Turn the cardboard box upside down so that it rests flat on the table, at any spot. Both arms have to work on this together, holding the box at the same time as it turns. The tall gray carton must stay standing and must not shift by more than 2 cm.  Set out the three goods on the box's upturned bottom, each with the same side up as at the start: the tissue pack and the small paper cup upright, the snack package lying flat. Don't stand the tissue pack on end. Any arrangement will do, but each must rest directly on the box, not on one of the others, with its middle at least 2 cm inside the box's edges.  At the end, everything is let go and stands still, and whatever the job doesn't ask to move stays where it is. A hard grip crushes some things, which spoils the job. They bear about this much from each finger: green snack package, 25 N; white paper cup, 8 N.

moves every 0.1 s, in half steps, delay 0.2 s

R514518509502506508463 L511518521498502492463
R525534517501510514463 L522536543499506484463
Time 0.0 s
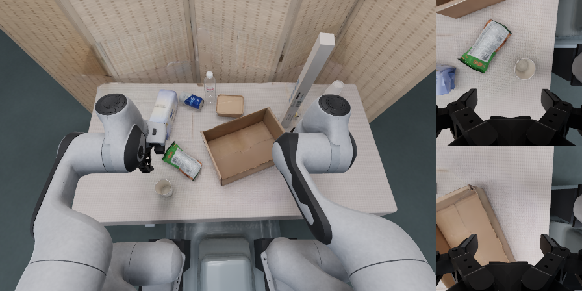C567 R566694319500600499501499400085e567609201 L442693320500600499503499400085e444608202

R537552524501516520464 L533556562497508474466
R533554522499514520479 L531558558495510476481
R535560524499514522495 L533564564493510476495
R533562526499514524500 L537564570493512474500
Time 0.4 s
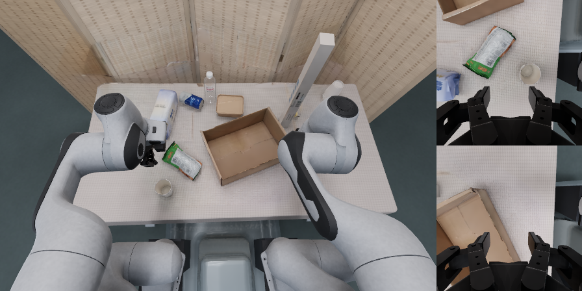C567 R569697321495600502496501400050e568608202 L444695324506600501502501400050e443606206

R537566528501514526500 L542566578494512470500
R531556522499512522500 L533554566493510476500
R533558524499512522500 L531558570493510476500
R533558526499514522500 L532560574495512476500
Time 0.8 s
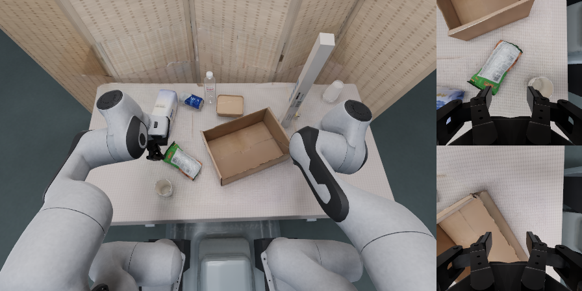C567 R575704324485599503488501401048e569606209 L449703331519598499498499400048e440602218

R539562530501516524500 L538564580495512472500
R533552524501512520500 L531556568495510478500
R537554526501512520500 L531562570495510478500
R537556530501514522500 L532564574497512476500
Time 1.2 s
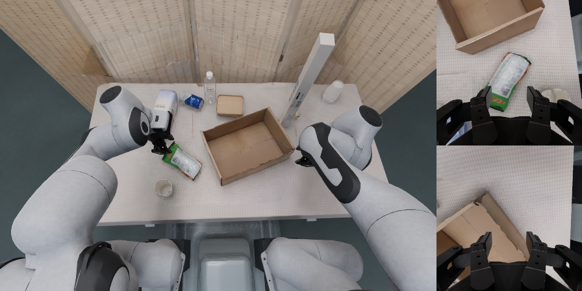C567 R579711327475597505480500402048e572603216 L453710340531595496494498400048e439601233

R540558536501516524500 L536568580497512474500
R534550532499512520500 L527560567497510480500
R534554534499510518500 L529564570497510480500
R534556538499512520500 L532564572497510476500
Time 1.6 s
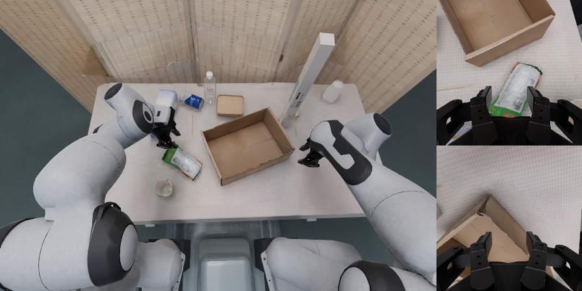C567 R585718330465593509473499404048e574602225 L458718348541591494489498401048e440601248

R534560540501514522500 L536564574497512472500
R532554534499510518500 L529556564495512476500
R532552532499508514500 L523554559495510480500
R527546529499508512500 L519548555497508482500
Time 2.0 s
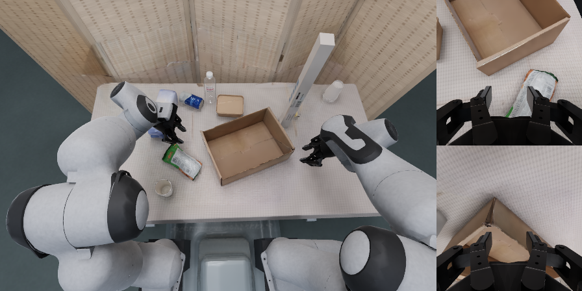C567 R590724334456589513466497406048e576601236 L462725357551586492485499401048e442605263

R521538527499506512500 L518540549499508482500
R517534523499506512500 L516534541499508482500
R513528519499504512500 L514530535499506484500
R511524515500502510500 L512526531499506486500
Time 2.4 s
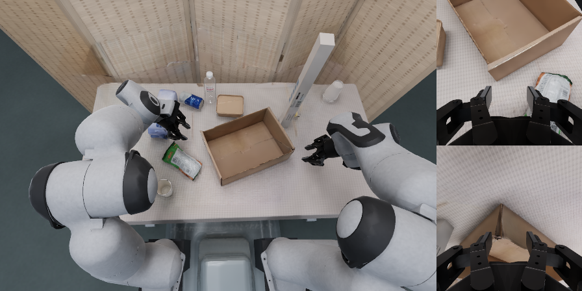C567 R594730337452587516461495408048e577601246 L465731364556582489482499402048e444609274

R509520512500502510500 L513524527499504488500
R507518512500502508500 L513522525499504488500
R507518512500502508500 L513520523501504488500
R507518512500502508500 L513520523501504488500
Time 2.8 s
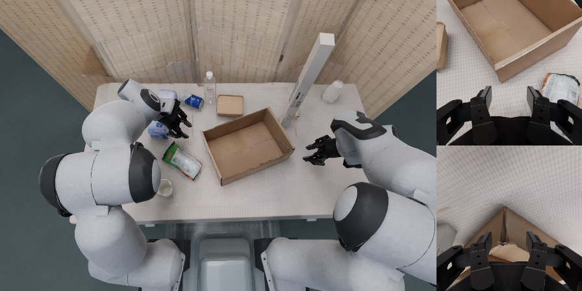C567 R596733338450585517459494409048e578602252 L466734367560579487480499402048e444613280

R505516510500500508500 L511518519501504488500
R504514506500500506500 L509516514500504490500
R502510504 L507512510500504492500
R500508504 L506510508500502494500
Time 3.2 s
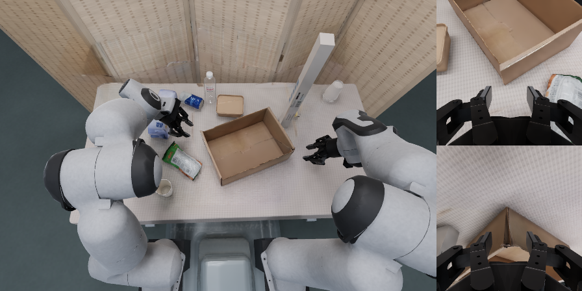C567 R597734340448584518457493410048e578603255 L467735369562578487479500402048e444614282

R500506504 L506508508500502494500
R500506504 L506508506500502494500
R502506502 L504508506500502494500
R502506502 L502508504
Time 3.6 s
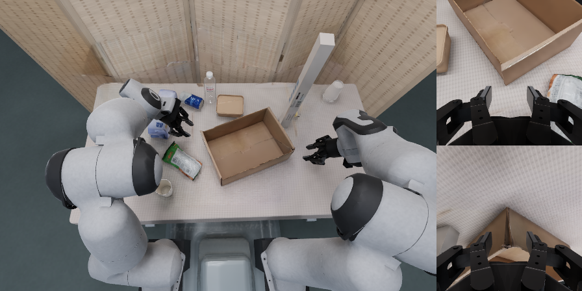C567 R597735340448583518457492410048e578603256 L468736369562577486479500402048e444615283

R500504502 L502506504
hold
R496500502
R496498500 L500496498
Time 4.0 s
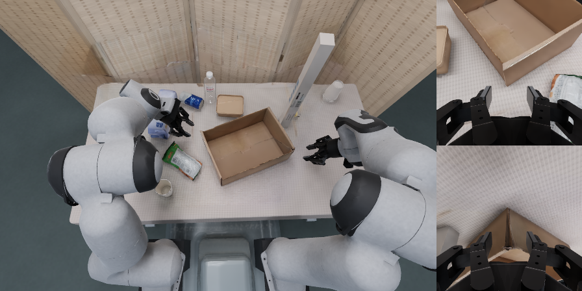C567 R598735340447583518458492410048e578603258 L468737370564576486478500402048e443616285

L500496498
L500496496
L500496496
L500496496
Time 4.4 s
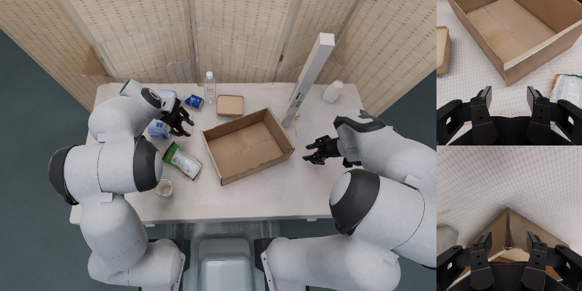C567 R597736340447583517458492410048e578604258 L468737371564576486478501402048e443616285

L500496496
L500496496
L500496496
L500496496
L500496496
L500496496
L500496496
L498498496
L498498496
L498500496
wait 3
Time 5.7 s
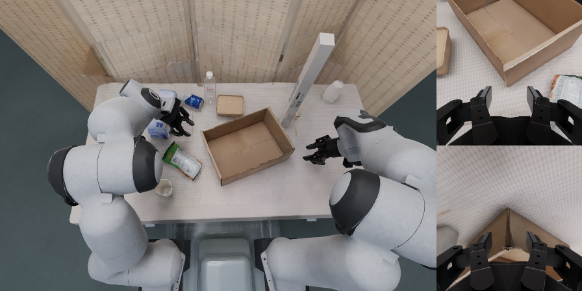C567 R597736340447583517458492410048e578604258 L468737370564575486478501402048e443616285

hold
hold
hold
hold
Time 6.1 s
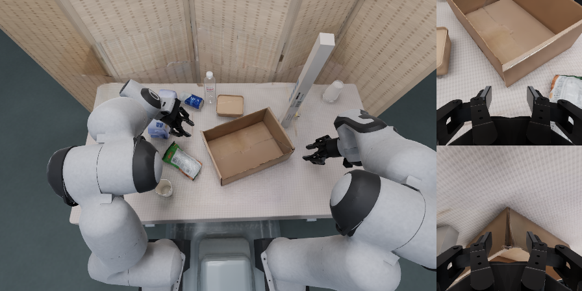C567 R597735340447583518458492410048e578603258 L468737370564575486478500402048e443616285

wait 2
R486524507 L518524495
R467548512 L537546490
R451570518 L555568487
R445590521 L567584487
R447588521498496498500 L569580487
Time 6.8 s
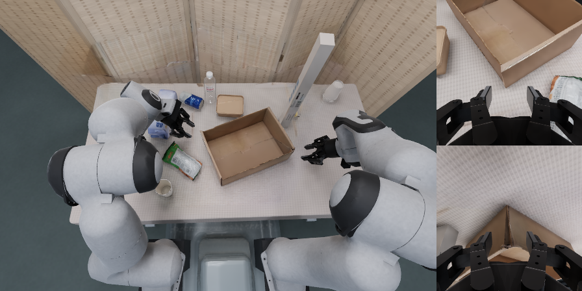C567 R594737341446582519456492410048e578604258 L470738369564575486479500402048e444616285

R451578524498494496500 L565572491
R457556522498494496500 L556552493
R461536524 L550534496
R461520526 L548522496
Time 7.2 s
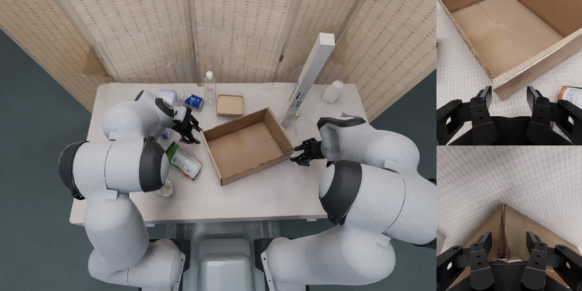C567 R585746343446582519456492410048e575606265 L480747365564576486479499402048e447618287

R453514528 L554516493
R455512522 L554514493
R455512518500494504500 L552512493
R455492510498494506500 L553490489
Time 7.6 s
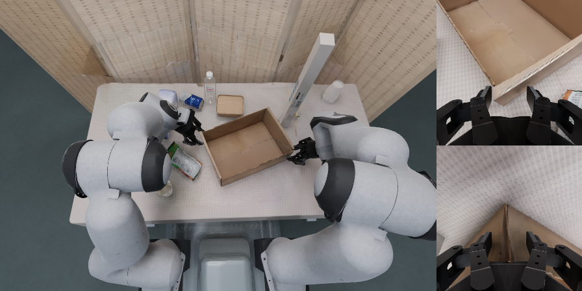C567 R583748345449584519455494411048e574606268 L481749365563576486479500402048e448618287

R456470506498494506500 L553470485
R457442486498494506500 L554440465
R456414466498494508500 L553414447
R453384446491494514500 L550386426488504493500
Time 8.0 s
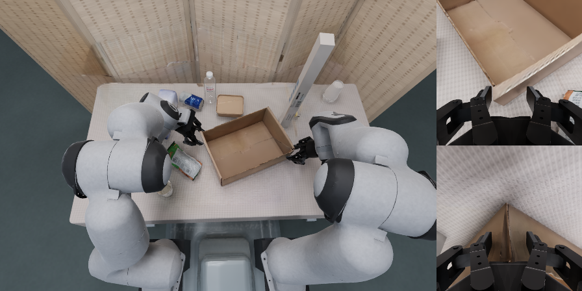C567 R584747345450584520455494411048e574606266 L482748365563577487479501402048e448617286

R448366427487496521500 L546366412476504493500
R441352435478500531500 L540354424462504490500
R436348449470502537500 L537352440453504488500
R437388469477500529500 L538394460460504490500
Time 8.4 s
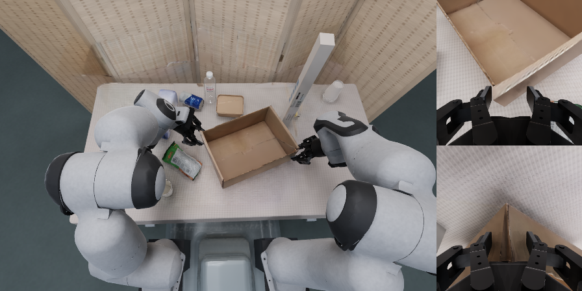C567 R584735339449584516456490411048e576602253 L482735358564575485480497402048e446611277

R443432485483498519500 L543438476472504493500
R448470493487494511500 L549478484482506495500
R452490494488494509500 L551494485486506497500
R452494494490492509500 L551496485488506497500
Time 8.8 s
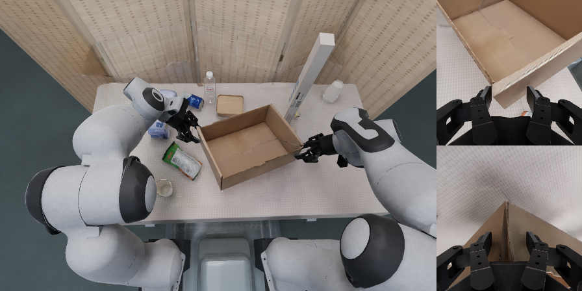C567 R582719335441579512454479414048e577601239 L481720354567570476480485403048e444608270

R454494496490492509500 L553496487488506497500
R454494496490492509500 L553496487488506497500
R454494496490492509500 L553496487488506497500
R454466492479496517500 L543468488472504493500
R456440490467498526500 L535442490456504490500
R452422492458502534500 L530424496445502487500
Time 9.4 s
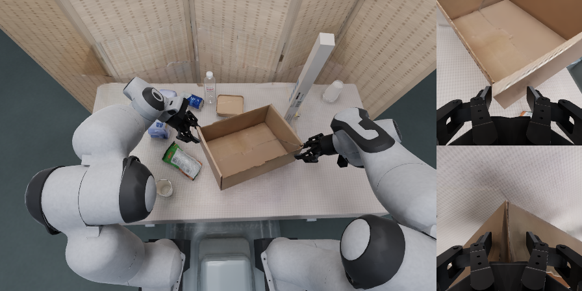C567 R582719335440579512454478414048e577601238 L481719354567570475480484403048e444608270

R450416498454504536500 L530422503439502487500
R450424498452506536500 L532432508438502489500
R450432498450508536500 L530442509436502489500
R448440497450510536500 L529450511436500491500
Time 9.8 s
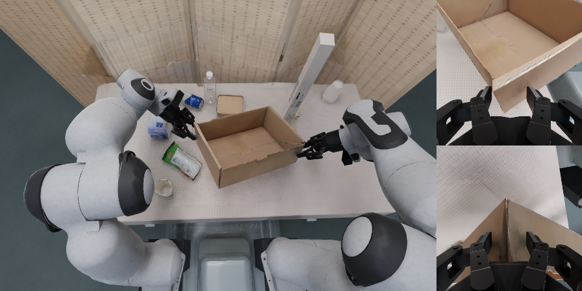C567 R580709332430572503455459421048e578601239 L479708352572559463481464408048e442609273

R448442501452512536500 L529454513436498491500
R448444503454516536500 L529456515436496491500
R448446505454518536500 L531456518436494491500
R448448503454520536500 L531460518438492491500
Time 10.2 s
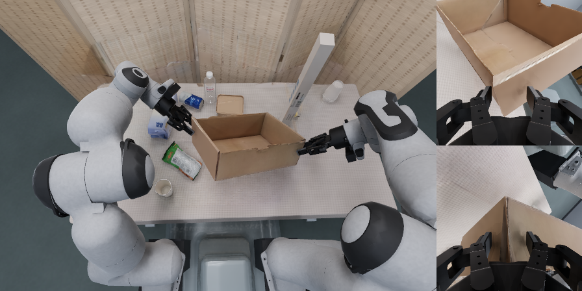C567 R577701330421561494456437436048e578601243 L477699351574544450482441421048e440613281

R448452503454522536500 L531464520438492493500
R448456503454522536500 L531470520438492495500
R448462503454524536500 L533474518438492497500
R450468502454524534500 L535482518438492499500
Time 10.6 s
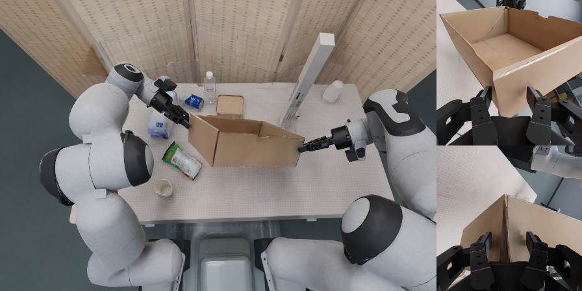C567 R574695328413549493459420456048e579601245 L475693353579528445485421440048e437618287

R450476500454526534500 L535488518440492499500
R450482496454528532500 L537494518440492501500
R450484496454528532500 L539498518442492503500
R452486494454528532500 L541500518442494505500
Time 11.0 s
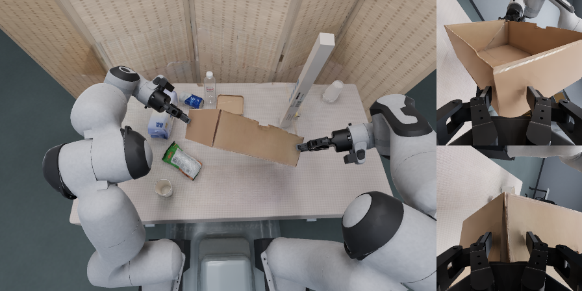C567 R572692327407537497464409479048e579602246 L474690355583513446490408463048e435622291

R454484494454530530500 L543500516444494507500
R456482494454530530500 L545500516443494509500
R458480494457530528500 L549502514445494511500
R462478494457532526500 L551502513445494513500
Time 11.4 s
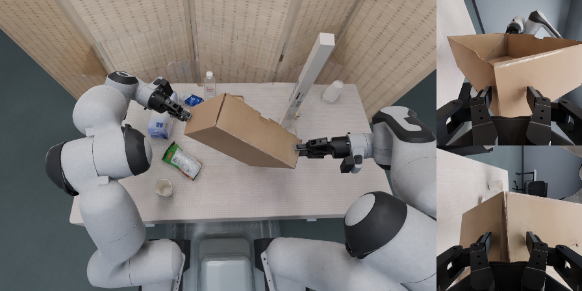C567 R571693325404528506473404505048e580602245 L475690358587504451497401488048e434624294

R464478496457532522500 L556504511447494515500
R468476496457532520500 L559510513449494517500
R472478497457532520500 L563512513449494521500
R474480497457534520500 L565514513451496524500
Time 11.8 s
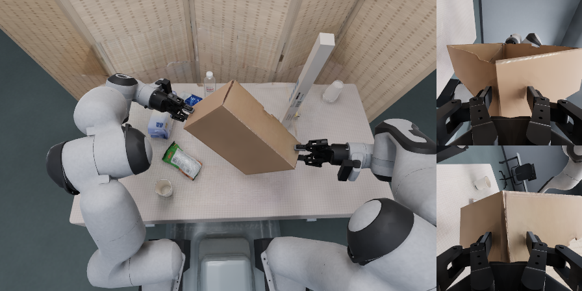C567 R570694324404521516484406530048e580601241 L477689361590499457505401513048e434625294

R478484497457534520500 L568516511451496526500
R480492497457532518500 L568520509453496528500
R482496497457530518500 L568524509454496530500
R484504499457530518500 L568528507454496534500
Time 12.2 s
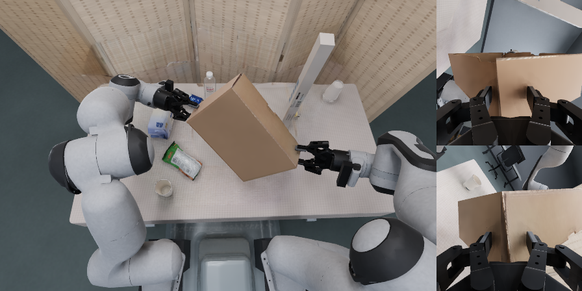C567 R570694322406521527497415553048e579601233 L480690366593501462515408535048e436625295

R486510501457530516500 L566530507456498536500
R488516501455528516500 L566536507456498538500
R490520503453526516500 L566542505458498538500
R492526506453524516500 L566550503460500540500
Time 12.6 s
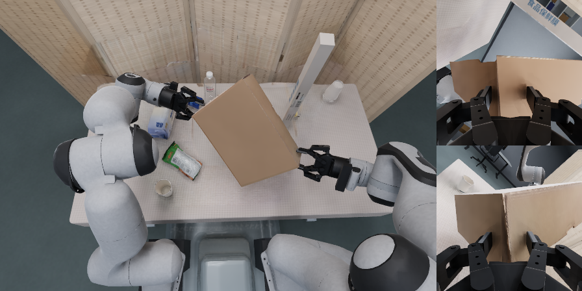C567 R572698320410523537511429570048e577601227 L485695370594509466527421555048e438625295

R492532508451524514500 L566556501460502542500
R492546508451522514500 L564568499462506544500
R492558508451520514500 L562580497462508546500
R490570509453516514500 L560592497464510544500
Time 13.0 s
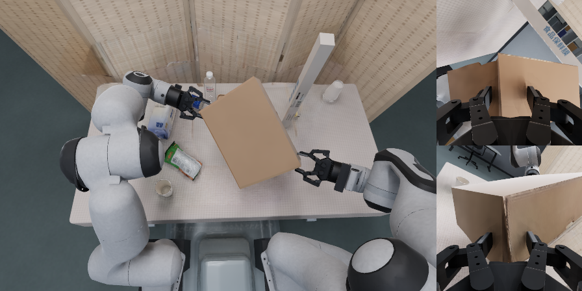C567 R574704319414529543524449583048e576602226 L490701374593521469537439570048e442625295

R489582511453512516500 L558606497464510544500
R487572513461508514500 L552594493470512535500
R487580515463504514500 L551598491470512533500
R489584519463502514500 L551600491470512533500
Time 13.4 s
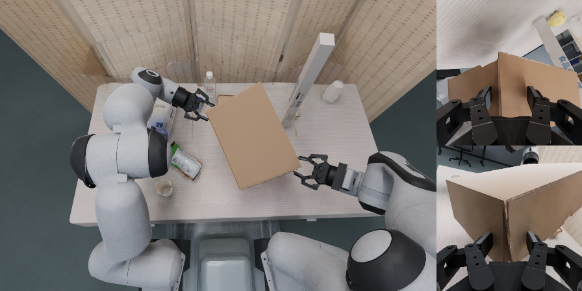C567 R576714318418535544534469589048e577601230 L493712376588535467546460579048e446627296

R491578524465502512500 L549594490472512531500
R493586526465500512500 L548598492472512531500
R491592528465498512500 L546602492474512531500
R491592530465498512500 L544602492475512529500
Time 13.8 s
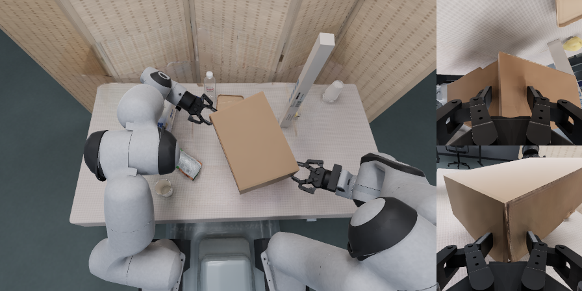C567 R577726317418539542539485591048e580602243 L496724377582544463551476583048e450632301

R489588529469496510500 L543598490479512525500
R487580529476496509500 L539588490481512521500
R484568531482496509500 L537578488483510515500
R484554531486496509500 L535564486485510513500
